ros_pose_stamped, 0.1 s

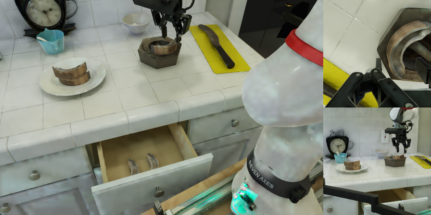R 515 -54 315, 5 -12 -99, 92 40 0, 55. Camera -130 374 714, 62 -38 -69, -51 -86 1
pose: {position: {x: 0.5149, y: -0.0544, z: 0.3149}, orientation: {x: 0.545, y: 0.836, z: -0.037, w: 0.053}}
gripper: {position: 0.0548}

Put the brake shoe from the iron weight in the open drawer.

pose: {position: {x: 0.5138, y: -0.0540, z: 0.3148}, orientation: {x: 0.546, y: 0.835, z: -0.036, w: 0.055}}
gripper: {position: 0.0552}
